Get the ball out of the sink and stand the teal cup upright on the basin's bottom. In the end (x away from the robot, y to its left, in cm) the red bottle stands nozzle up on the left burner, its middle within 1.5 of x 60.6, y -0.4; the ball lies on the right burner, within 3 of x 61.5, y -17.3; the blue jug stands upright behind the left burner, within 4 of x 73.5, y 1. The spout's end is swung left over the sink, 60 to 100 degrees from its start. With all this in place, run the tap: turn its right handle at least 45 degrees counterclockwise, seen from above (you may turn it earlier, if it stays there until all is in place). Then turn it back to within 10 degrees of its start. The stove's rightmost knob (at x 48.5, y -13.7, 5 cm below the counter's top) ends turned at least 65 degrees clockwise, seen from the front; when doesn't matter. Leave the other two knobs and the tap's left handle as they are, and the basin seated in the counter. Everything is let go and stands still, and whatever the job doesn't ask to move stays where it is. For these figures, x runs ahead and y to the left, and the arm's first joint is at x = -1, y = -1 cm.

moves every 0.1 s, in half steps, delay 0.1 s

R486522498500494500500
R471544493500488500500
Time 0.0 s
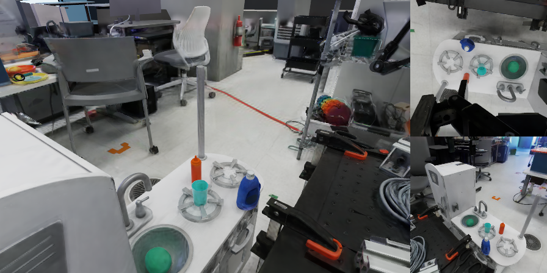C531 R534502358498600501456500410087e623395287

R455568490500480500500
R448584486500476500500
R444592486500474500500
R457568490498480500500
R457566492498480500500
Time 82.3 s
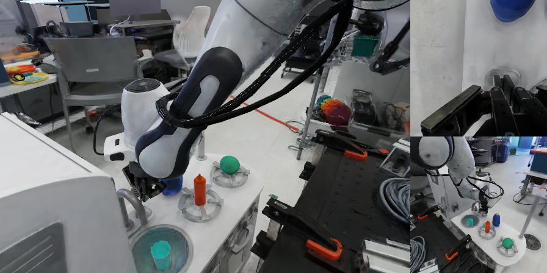C531 R457625375487599510588517455008e549490332

R489500504500448500492
R489500502500448500492
R487500502500448500492
R488500500498448500492
R488500500498448500492
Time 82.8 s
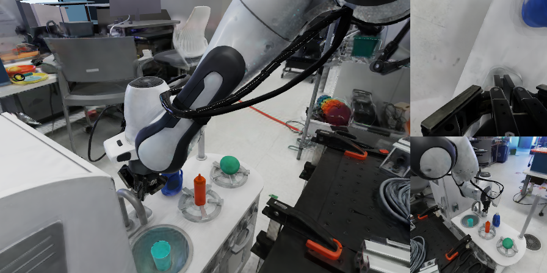C531 R455625376484599505597517485008e552493335

R488500498498448500492
R488500498500448500492
R490500498500458500492
R492500499500466500492
R496500499500478500492
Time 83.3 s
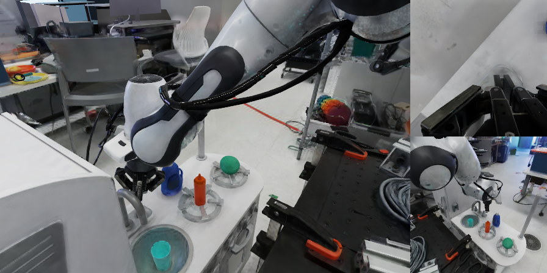C531 R453625376483599500597517515008e554497336

R498500500500488500492e500504498
Re498500498
hold
R502500500500508500492
R504500501500518500492
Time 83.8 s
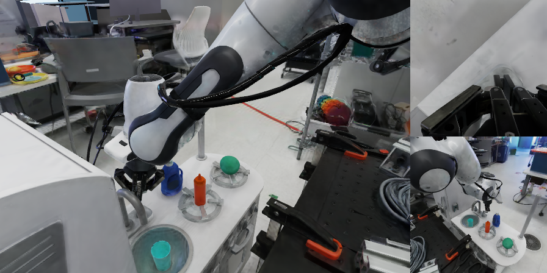C531 R452625376483599499596517521008e554498336

R508500501500532500492
R510500502500544500492
R512500502502552500492
R512498502504556503492
R512498500504558503492
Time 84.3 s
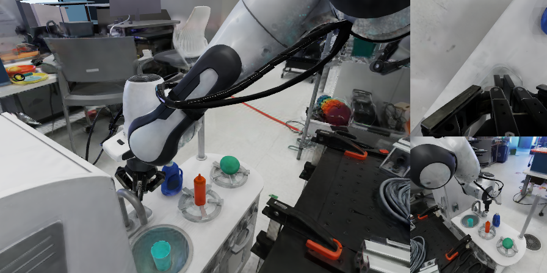C531 R453626376485599501599515503008e553497335

R512498500503558505492
R512498500503558505492
R513498498503558505492
R513498498503560505492
R513498498503560507492
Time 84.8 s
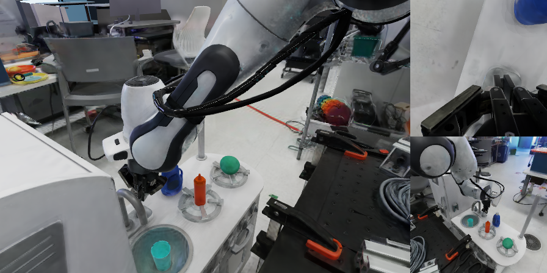C531 R455626376487599506595514471008e550493333

R513498496503558507492
R511498496503558507492e477474469
R511498496505558507492e477476467
R511498494505558505492
R509498496505550505492
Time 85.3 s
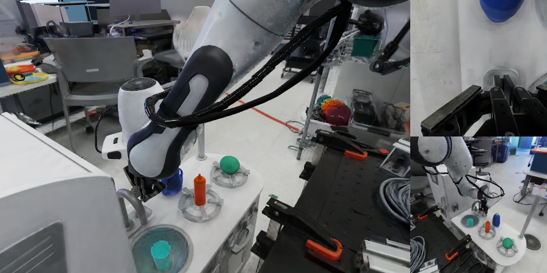C531 R457625375490599511580514442008e547489329

R507498497503540507492
R504498499503526507492
R502498498501518506492
R502498500501512506492
R502498500501510506492
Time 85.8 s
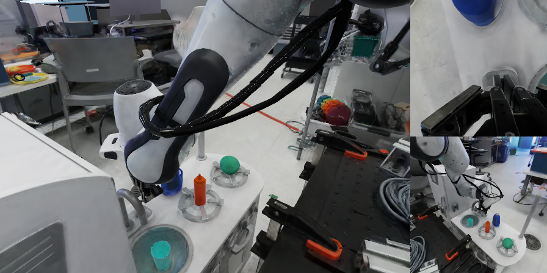C531 R458625374493599513569515429008e545488326

R502498500503508507526
R502498500503508507526
R502498500503508507525
R503500496501506504516
R501500492500504502508
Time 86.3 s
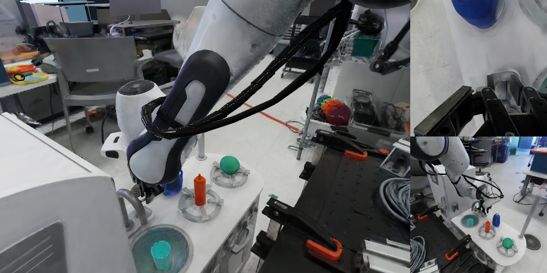C531 R458626375491599514567517428030e545488326

R501496492
R501494494
R501494496
R502494498
R502494500
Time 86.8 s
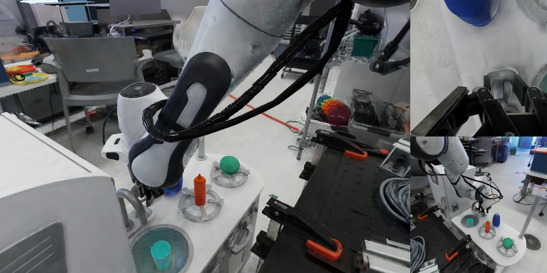C531 R458626374490598514566517427034e545488326

R502496500
hold
hold
hold
hold
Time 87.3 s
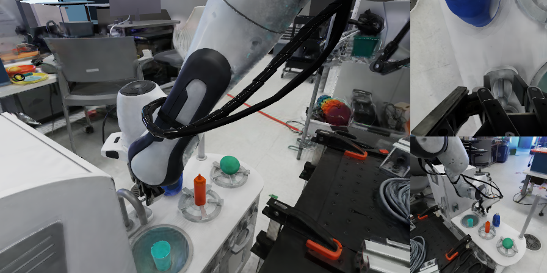C531 R459625374490599514566517427034e545486326

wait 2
R500488502
R500476502
R500462502
R502454500
R508436499500500500494
R514422501500500498494
R527394499500500498487
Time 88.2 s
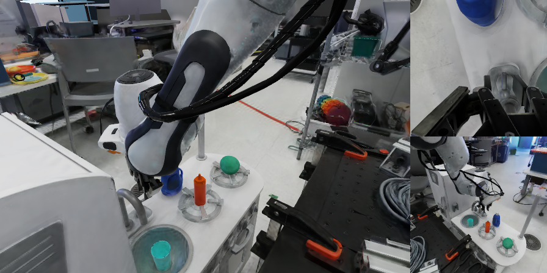C531 R458619375490598514566517426030e544480326

R537370497500500500492
R559360486495510503486
R580360474489518506492
R600374461482530511486
R613386449477536514492
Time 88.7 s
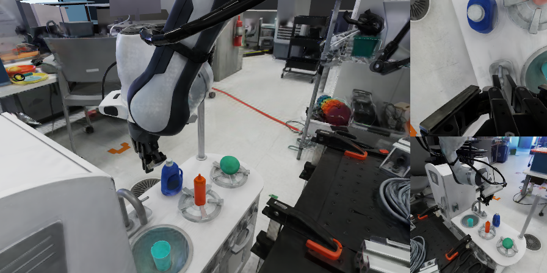C531 R464598376490598514561518423011e547458326

R603408447479534515490
R588422449481528513500
R554448459488518510500
R524466470492512509500
R501482482495506507500
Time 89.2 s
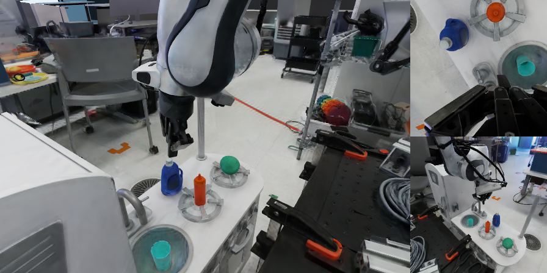C531 R481584370487599507546512412000e557437328

R490490490497504508500
R485494495497502508500
R482494501497502506500
R486494501
R487496504
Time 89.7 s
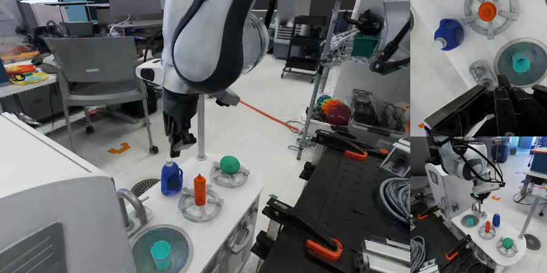C531 R482582368485599506544512411000e558435328

R489498504
R491500504
R493500505
R495502503
R498504502
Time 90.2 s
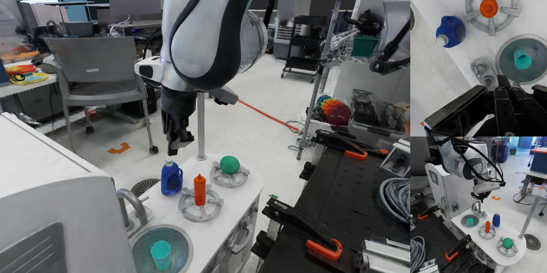C531 R480581368484599505543512411000e559434328

R500506500
R502506500
R502506500
R502506500
R500506500
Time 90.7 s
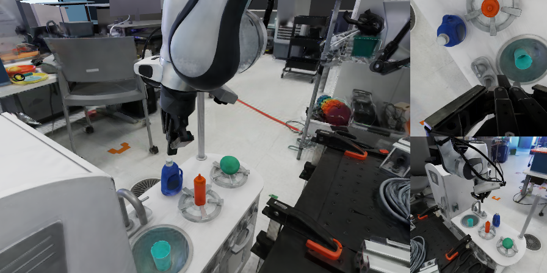C531 R480581368484598505544512411000e559435328

hold
hold
hold
hold
hold
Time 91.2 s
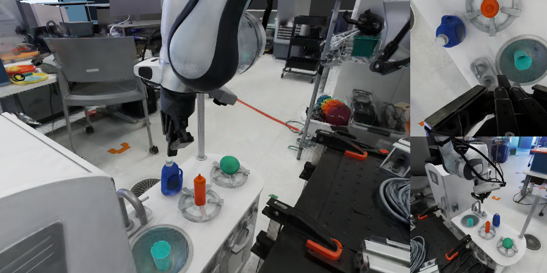C531 R480582368484599505544512411000e558435328

hold
R508504503500502500500e500500500
R524516514496508497500e499506506
R549534531494516491500e499516514
R578556551488526486500e498528524
R606576566483534481500e496542534
R625592573477542480500e497554540
R640604570473546479500e496566546
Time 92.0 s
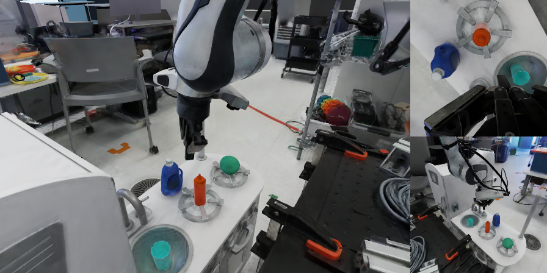C531 R492590374492600499531501405000e558439332

R647608563469552480500e497574550
R647610553466554484500e501582551
R643608542463558489500e505586552
R632602534463558493500e509590550
R619596529464558500500e514592549
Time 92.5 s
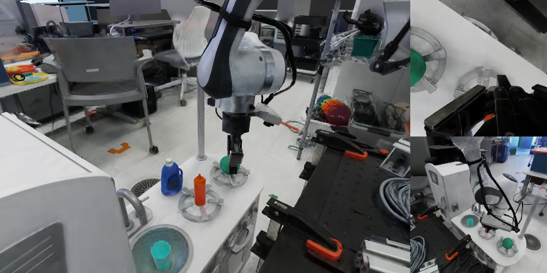C531 R522609383499597476495476403000e559451341

R601588528466556506500e516592546
R584580529472554511500e519590542
R570572531477552514500e522586538
R557564535481548517500e524582535
R544556536485542518500e523576529
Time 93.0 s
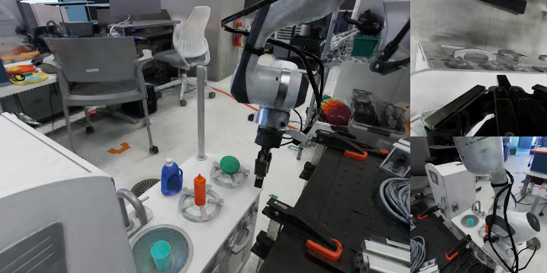C531 R540624386480589459464454419000e563466349

R536546539491536517500e522568524
R530538538493530515500e519558518
R525530533496522511500e516546513
R522522526499514506500e511532508
R517514517500508500500e505520505
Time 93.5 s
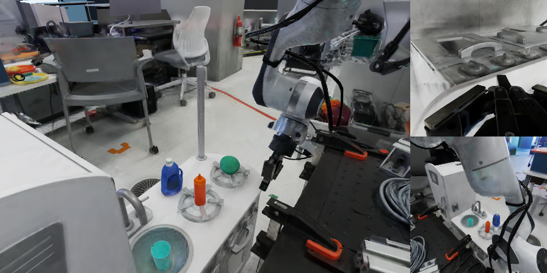C531 R544631391460582459454444431000e567476353

R514508511
R515504507
R517504507
R517504505
R518504503
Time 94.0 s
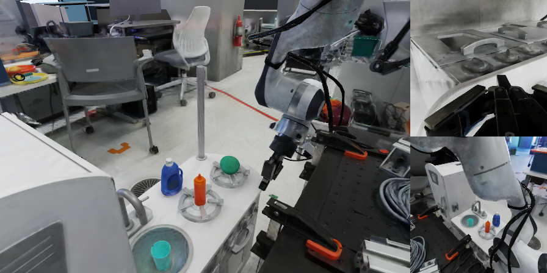C531 R544632392458582460454443432000e567478354

R514504502
R508502499
hold
hold
hold
